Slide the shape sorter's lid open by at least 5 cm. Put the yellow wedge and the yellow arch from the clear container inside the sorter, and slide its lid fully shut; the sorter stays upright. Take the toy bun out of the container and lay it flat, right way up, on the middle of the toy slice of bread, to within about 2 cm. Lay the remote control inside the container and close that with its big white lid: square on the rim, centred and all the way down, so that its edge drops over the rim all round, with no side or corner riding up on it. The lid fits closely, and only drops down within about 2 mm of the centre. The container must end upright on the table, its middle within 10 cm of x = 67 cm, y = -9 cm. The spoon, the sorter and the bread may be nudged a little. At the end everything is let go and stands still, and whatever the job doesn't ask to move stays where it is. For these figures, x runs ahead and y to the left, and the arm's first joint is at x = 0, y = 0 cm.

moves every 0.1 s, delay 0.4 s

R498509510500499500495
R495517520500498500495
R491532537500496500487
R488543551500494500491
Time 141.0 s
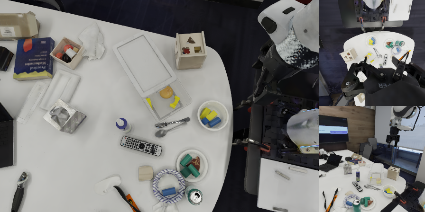C575 R562617295500600500475500403088e679536270

R486551561501492500483
R485555564501492499490
R484556565501491499483
R484556565501491499491
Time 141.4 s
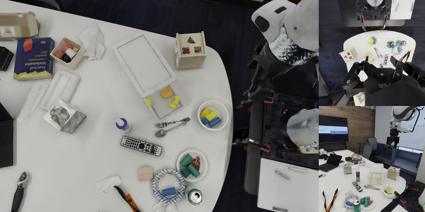C575 R560621300500600499476499403077e676535271

R483555565501491499483
R482553567501491499490
R480552568502491499482
R478552568501491499491
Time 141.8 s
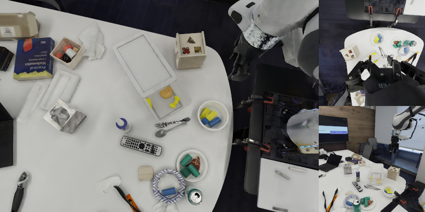C575 R557637317499600499483499402057e663533276

R477553567500492500483
R476554567500492500491
R476555568500492500483
R476555569500491500490
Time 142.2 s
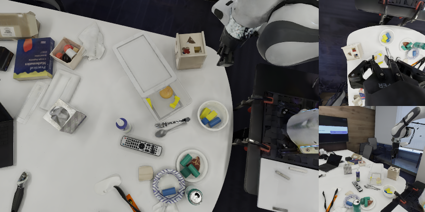C575 R554654335500600500491500400037e646532283

R475556569500491500483
R475556570500491500490
R477558558500493500489
R479559546500494501500
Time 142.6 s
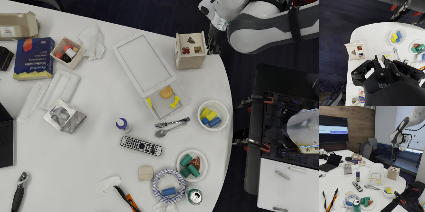C575 R550669353500600500498500400018e626537292

R482549529500496501500
R485539517500497501500
R487521510
R488508506
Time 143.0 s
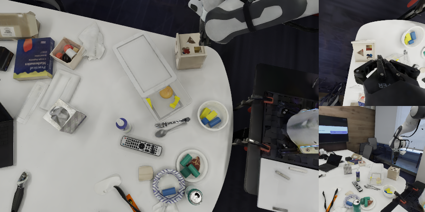C575 R546686371501600500505500400002e610548302

R490499505500499503500
R492496505500499503500
R494497504
R495497504
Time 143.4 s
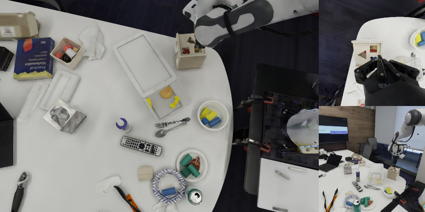C575 R545698375503600500507500400000e602556308

R496498503
R497499502
hold
hold
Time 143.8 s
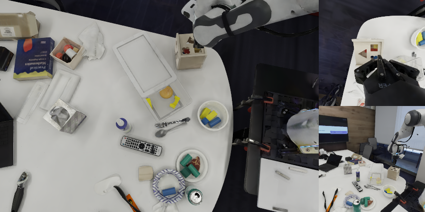C575 R543698376502600500508500400000e602557308

hold
hold
hold
R500513501
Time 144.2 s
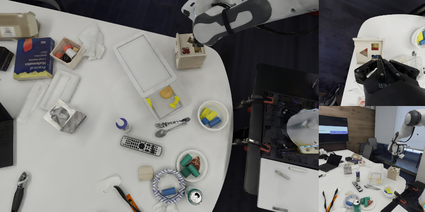C575 R542697377500600500508500400000e602557309

R499525501
R499532501
R498535502
R498529503
R497522504
R497514503
R497509503
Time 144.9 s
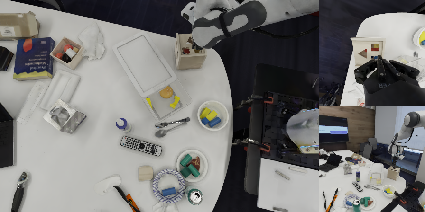C575 R542703376500600500508500400000e600560310

R498506502
R499506502
R499506501
R499507501
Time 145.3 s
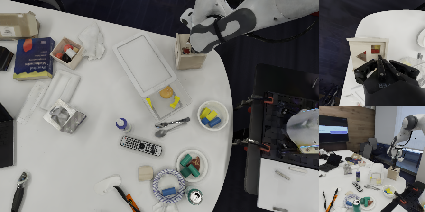C575 R542710376500600500508500400000e597564312

R499510501
R499514501
R499519501
R499524501
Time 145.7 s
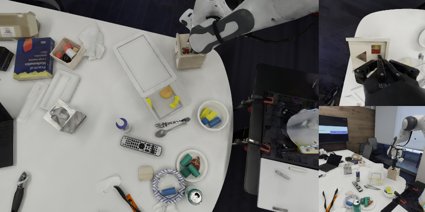C575 R542711376500600500508500400000e597565313

R499524500
R499524499
R499524507
R498524516
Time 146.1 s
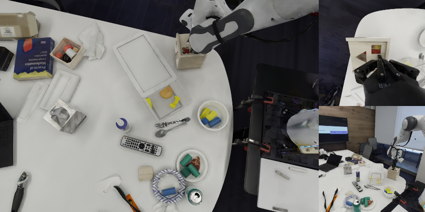C575 R542711377500600500508500400000e597565313

R497524525
R497524529
R497525529
R497525529498500498500
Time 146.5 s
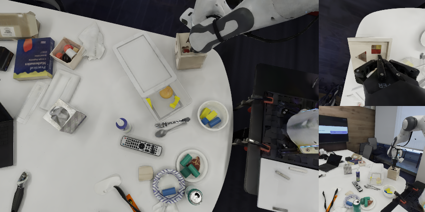C575 R542711379499600501508501400000e597566314

R497525529498500497500
R496525528498499497500
R496525528498499497500
R496525529498499497500
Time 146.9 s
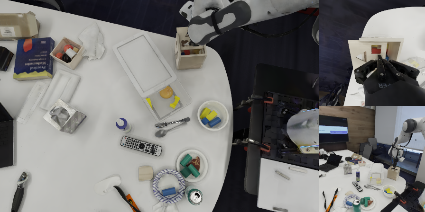C575 R541711387498600502507502400000e597569318

R497525524499499497500
R497525520499499497500
R498525510499498497500
R499525502499498496500
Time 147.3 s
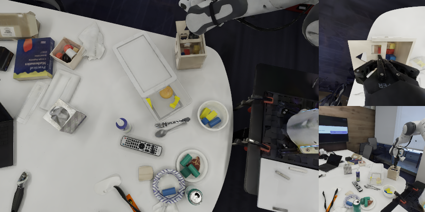C575 R541711397497600501507501400000e597573322

R499525497499498496500
R500525494499498496500
R500525494499498496500
R501525493499498496500
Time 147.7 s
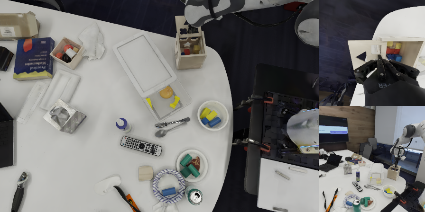C575 R540711405497600501506501400000e597578326

R501525493499498496500
R501525493499499496500
R501509494499499496500
R501494496499499496500
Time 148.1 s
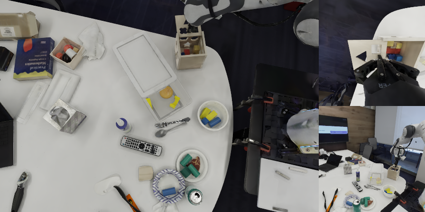C575 R540711406497600501506501400000e597578326

R496473489499497496500
R492452482499496496500
R483452461499493496514
R477460441499490496511
R475476424499489496516
R477489415499488495507
R479495415500489495514
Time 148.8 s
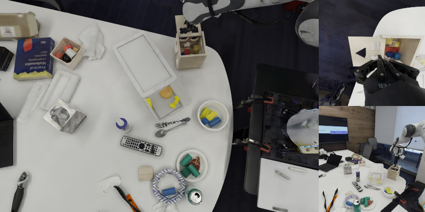C575 R536706404497600500510500400002e597576324

R480496419501489496507
R479495422501489497513
R479493424502489497508
R479492426502490497514
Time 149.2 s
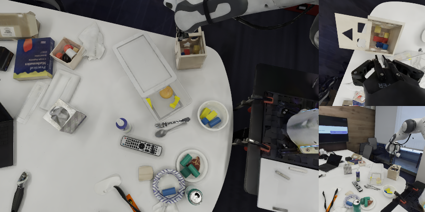C575 R525699388497600498521498402020e596570317

R478493427502490497508
R478493428502490497513
R478494430503490497508
R485505445503492497508
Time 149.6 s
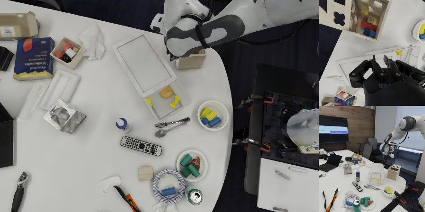C575 R512700360499600496536496407037e592566308

R492516461503495497500
R500524482503498498500
R505531497503500498500
R506531504503501498500
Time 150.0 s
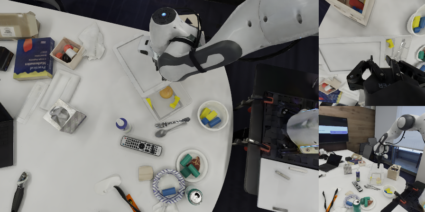C575 R501700338499600495548496412052e589566301

R505528505503501498500
R503524504503501498500
R501520504503501499500
R499514504503501499500
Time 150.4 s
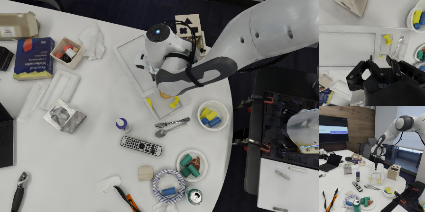C575 R499705329500600495552495415054e587568298

R499508503503501499500
R499504503
R499501503
R500501503
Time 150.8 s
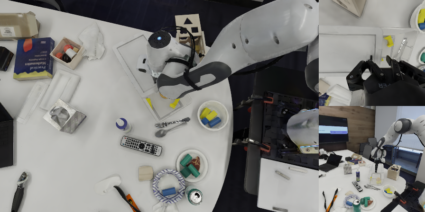C575 R501712330501600495551496414054e585572299

R501501503
R501502502
hold
hold
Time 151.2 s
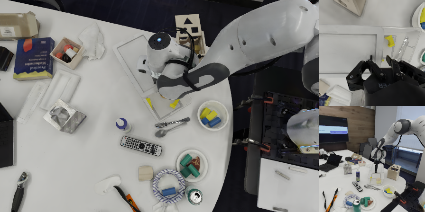C575 R500714330500600496552496414054e584573299

hold
hold
hold
hold
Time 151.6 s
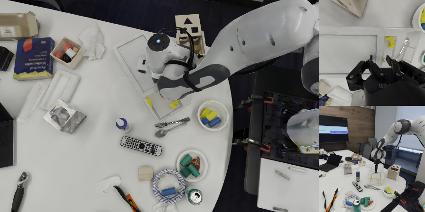C575 R500714331501600498551497414054e584573299

R500499499500500500460
R500499499500500500460
R501499499500500499460
R502500499499500499460
